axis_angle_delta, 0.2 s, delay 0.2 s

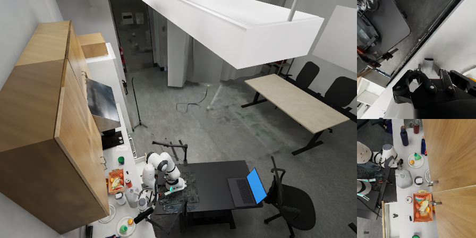R 309 293 12, 10 -12 -99, 54 84 -5, 50. Camera -3 1060 2001, -6 -74 -67, -100 8 0

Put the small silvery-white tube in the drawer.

position: 0.1 0.1 0.0; rotation: 0.67 -0.67 0.31 0.2; gripper: 4.6
